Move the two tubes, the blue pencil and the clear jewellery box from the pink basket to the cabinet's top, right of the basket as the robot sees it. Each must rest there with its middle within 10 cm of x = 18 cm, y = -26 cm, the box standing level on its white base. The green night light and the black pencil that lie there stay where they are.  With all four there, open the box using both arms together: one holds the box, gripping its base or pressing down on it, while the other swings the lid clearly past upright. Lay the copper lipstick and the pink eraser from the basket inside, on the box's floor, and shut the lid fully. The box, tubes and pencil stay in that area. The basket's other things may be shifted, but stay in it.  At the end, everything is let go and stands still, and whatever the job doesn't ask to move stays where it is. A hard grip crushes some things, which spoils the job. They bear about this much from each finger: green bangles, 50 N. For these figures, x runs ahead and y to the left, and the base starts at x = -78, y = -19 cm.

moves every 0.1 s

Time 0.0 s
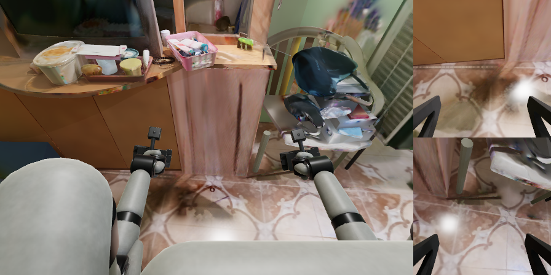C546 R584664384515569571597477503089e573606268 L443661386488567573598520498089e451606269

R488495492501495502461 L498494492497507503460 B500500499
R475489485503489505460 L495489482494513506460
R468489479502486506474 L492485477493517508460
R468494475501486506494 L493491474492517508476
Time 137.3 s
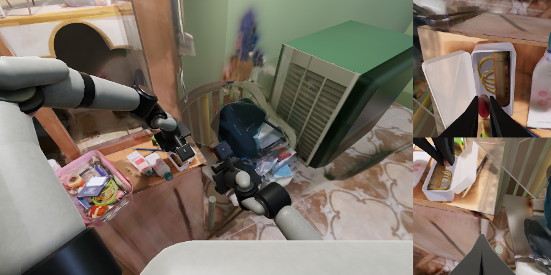C546 R504638349446550568578500563000e575608244 L475637363509599508416512448011e437533299

L500505498
L500504498499500500514
L501504498499500500508
L501504498
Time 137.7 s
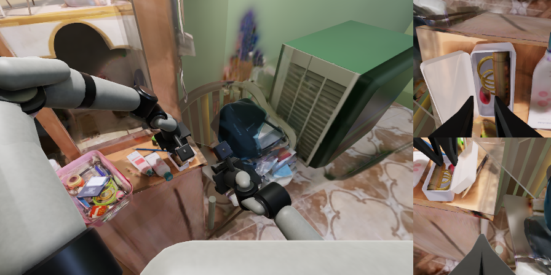C546 R504638349446550568578500563000e575608244 L475637363509599507415512448020e438534299

L500504498
L500503499
hold
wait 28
R493504509 L499486499
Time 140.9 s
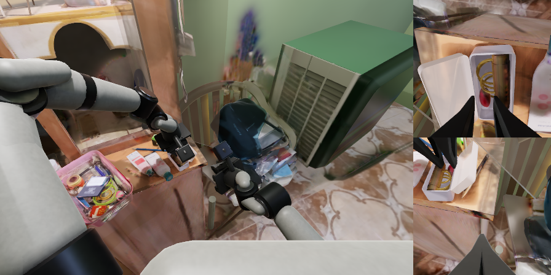C546 R503639349446550567578500563000e574608245 L475638363509599507416511448019e437533299

R487505517500499500500 L497471497
R486503517 L496469499
R485498519 L489470497502498500500
R482502519 L485472487501497499500
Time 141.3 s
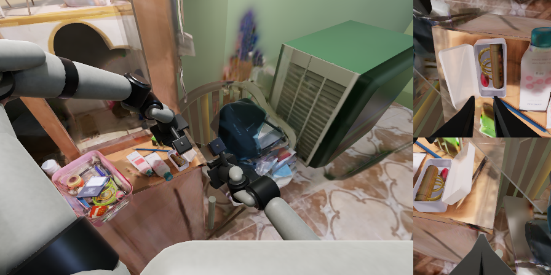C546 R499641355446551567578499563000e570608251 L474627360510599507416512447019e433527295

R484502515 L485479487501497499500
R486497515 L480483489503495499500
R486498516 L475488482503494499500e479486474
R487499513 L477492482502495499500e482489477
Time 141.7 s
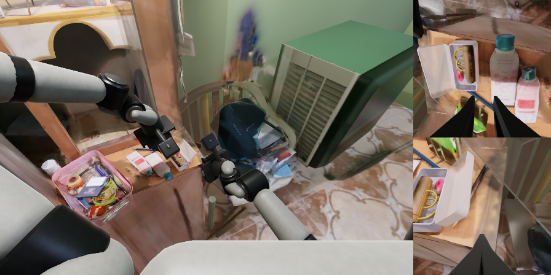C546 R495642361446551567578500563000e565608256 L465622352511599508420513441019e425522285

R487495509501498501500 L481489485503496498500
R486493508 L479487484504495497500
R489495507 L480492485503495497500
R490491502500497500500 L481493486504495497500
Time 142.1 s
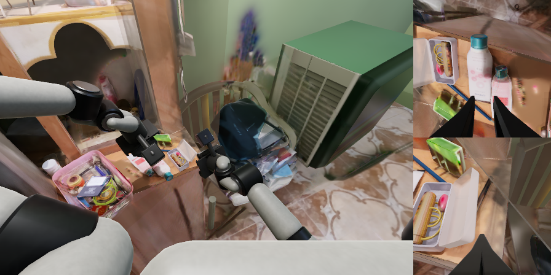C546 R491640364445550567577500564000e563607259 L457619345514598511425518437019e417521275

R491488498500496500500 L476494483504495498500
R493489498500496500500 L482495486503496498500
R492485498501495500500 L484495490504498498500
R491486496500493500500 L478497488504498499500
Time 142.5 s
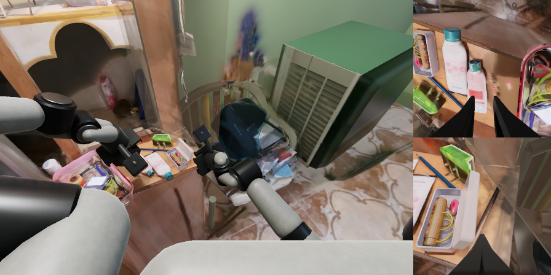C546 R488636363442551563573500568000e564607261 L446620338515598514430521432019e412519265

R493488497501495501500 L484500491503498498500
R492488497501494501500 L486500491503499499500
R490489494500492500500 L479503488504498499500
R491490496500494500500 L481505487
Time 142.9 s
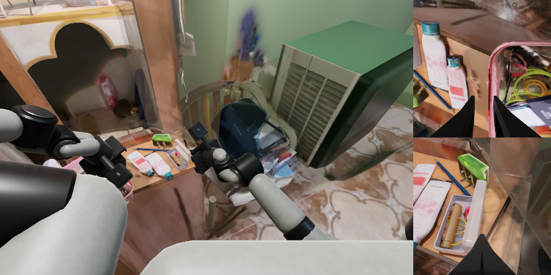C546 R485632361437550559568500574000e566605263 L439622332517597517433524430019e414513263

R489491497501493500500 L482503489502498499500
R485495493500492500500 L478502491503497499500
R486496494500492500500 L477505488502497500500
R486502494500493500500 L490502495e499501495
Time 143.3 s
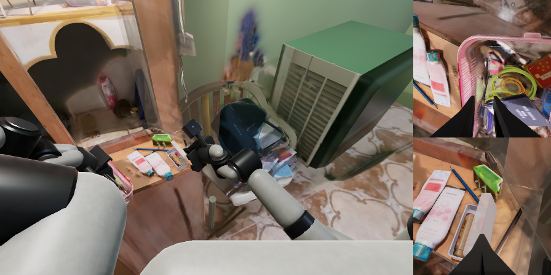C546 R480629359431550553561499579000e566604266 L432624327518596519436526427019e415510263

R485506493499494500500 L498499501e498503495
R485506493499494500500 L501498505
R489506496500496500500
R492504499
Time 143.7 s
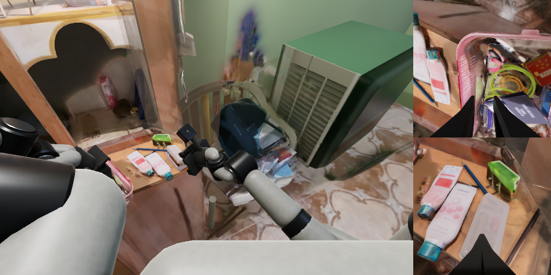C546 R477632357429551548556500583000e566604267 L432623327518596520437527428019e415510262

R493506498
R494505499
R496506499
R497507500
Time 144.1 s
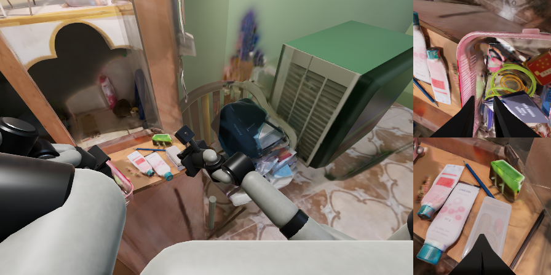C546 R475633357428551548556499583000e565604268 L432623327518596520436527428019e415510262

R498508499
R499506499
R499504499
R499504499
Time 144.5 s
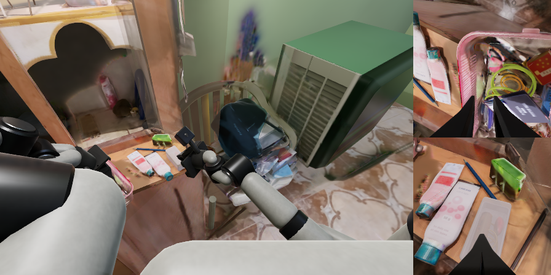C546 R475634357428550548555499583000e565604268 L432623327518596520436527428019e415510262

R499504499
R499504499
R499504499
R500503499
R500503499
R500503499
R500503499
R500503500
R500503500
R501503500
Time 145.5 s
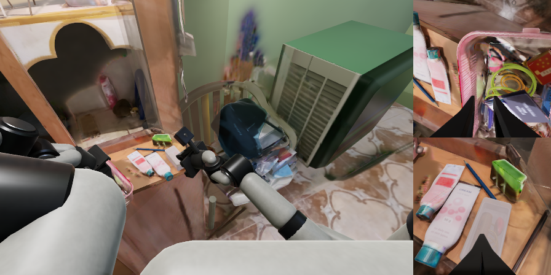C546 R474634357428550548555499583000e565604267 L432623328518596520436527428019e415511262

hold
hold
R505492497500499500540 L504515502
R510482493500499500540 L508528504
R519478487500499501540 L510534501
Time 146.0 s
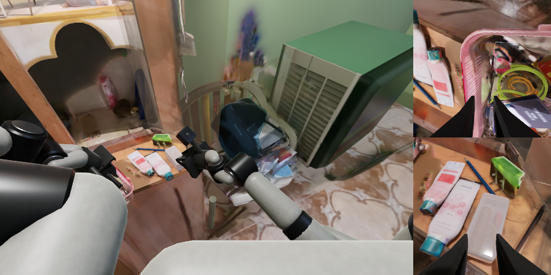C546 R478631355428551548555499583035e568604266 L434628330517596521435528429019e413516262

R523475485501499501522 L510532499
R518487488500499500509 L505519501
R520488490 L504511503
R523482486 L504508505
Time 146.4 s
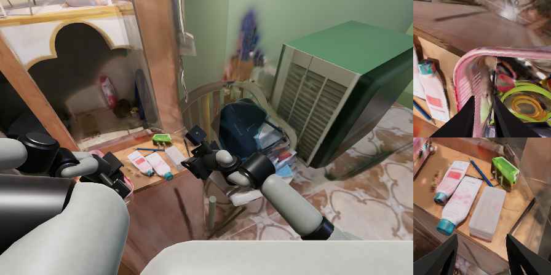C546 R485626349428551547555500584050e575603262 L436634331518596521435527429019e410525262

R518484489 L503505505
R519486489 L504506502
R523483485 L505505504
R518484490 L504504503
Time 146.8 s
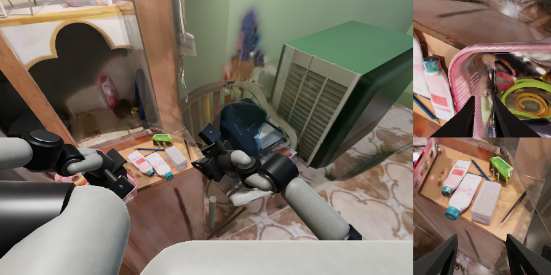C546 R493620345428551547555499584050e583602257 L437634334517596521435527429019e409529261

R507493496 L505504503
R500498498e508496503 L505504505
R500497500e508495506 L502495500
R501495504 L497488491e505476503
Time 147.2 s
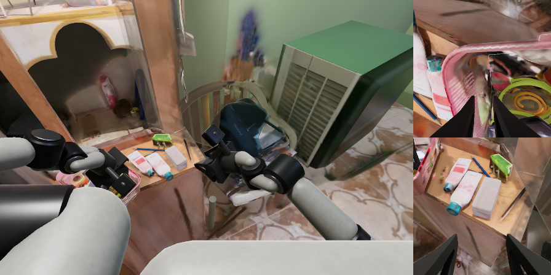C546 R495620343428551547555501584050e585601257 L437634334517597520436526428019e409529260

R499494502 L494475491
R499496501 L497467497
R499497501 L497471497
L499485497
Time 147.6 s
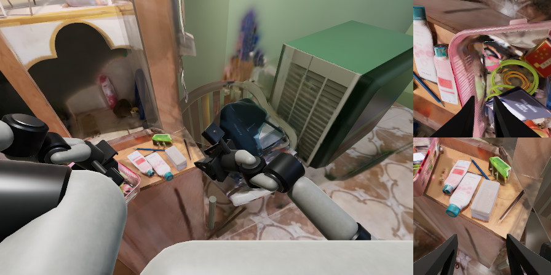C546 R495619344428551547554500584050e586600258 L434624333516597521435526428019e412515261

Re508495506 L502489496
Re508494506 L503489495
R502502501 L501488495
R502503501 L501490497
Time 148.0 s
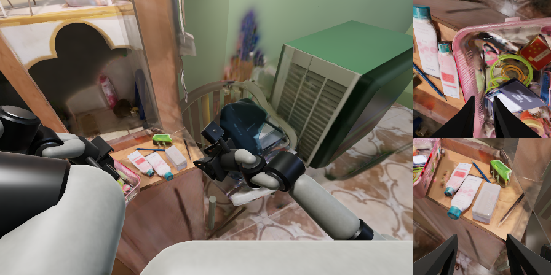C546 R494618344427550547554500584050e587599259 L433619332516597521435526428019e414510261

R501503500 L502493496
R500503500 L503493497
R501502500e507495505 L503494497
Re508494506 L503494496
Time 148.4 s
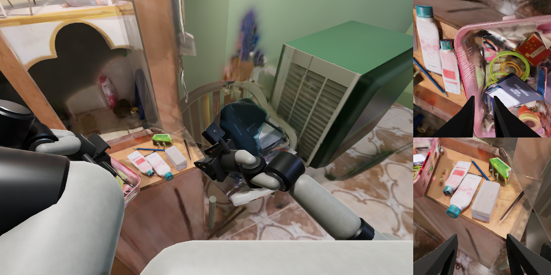C546 R495619344428550547555500584050e588598260 L432616331516597521435526428019e416507260

L503495496
L503497497e500500496
R499502499 L504500498e498503497
R499501499 L504502499
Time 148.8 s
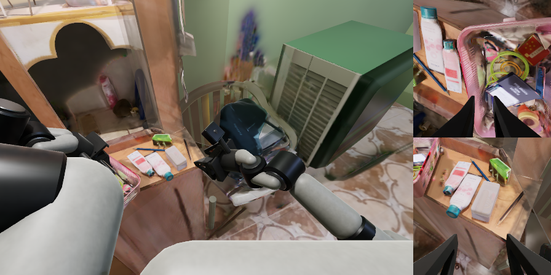C546 R494618344428550547554500584050e589597260 L433614331517596521436527428019e416506259

R499501500 L502502498
L502502498
L502502498
L501502498
L501502498
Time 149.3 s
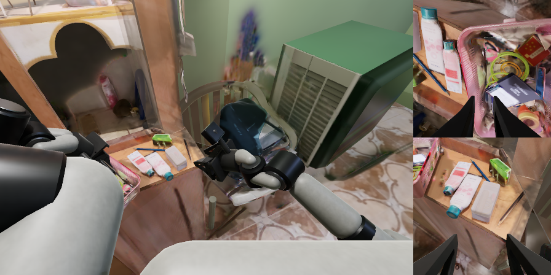C546 R494618344428550547554500584050e589597261 L433615330517596521436527428019e416506259

L502502499
L501502499
hold
hold
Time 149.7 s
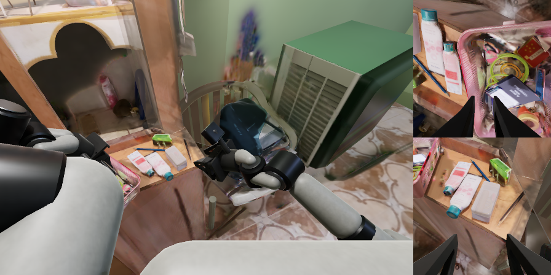C546 R494618344428550547554500584050e589597261 L433615330518596521436527428019e416506259

hold
hold
hold
hold
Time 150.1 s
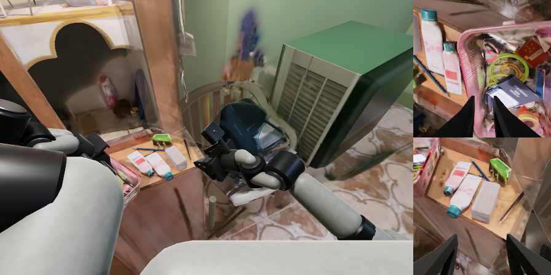C546 R494618344428550547554500584050e589597261 L433615330518596521436527428019e416506259

hold
hold
hold
hold
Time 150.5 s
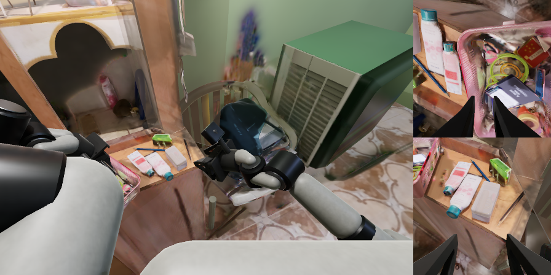C546 R494618344428550547554500584050e589597261 L433615330517596521436527428019e416506259

hold
hold
hold
hold
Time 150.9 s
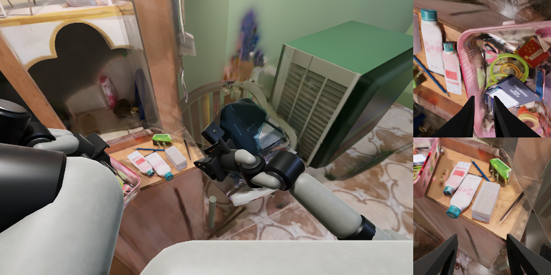C546 R494618344428550547554500584050e589597261 L433615330517596521436527428019e416506259

done
